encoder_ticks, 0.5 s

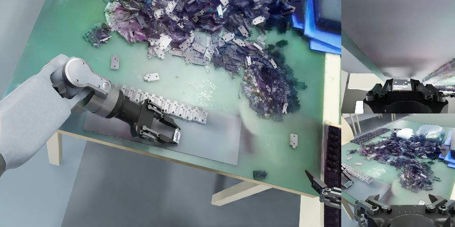R joints -117 71 69 135 25 -28 -31, 300 -331 167, 79 22 -58, 27 -96 0, 103. L joints 13 -63 47 -57 145 18 -64, 413 -54 9, -27 -86 -43, 95 -30 0, 36. Camera 152 201 864, 33 -26 -90, -9 -96 25
716,2858,2836,3579,2331,1731,1695,103,2191,1336,2588,1401,3696,2256,1316,36

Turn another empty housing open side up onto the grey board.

716,2858,2836,3579,2331,1731,1695,103,2186,1338,2589,1398,3694,2253,1312,54
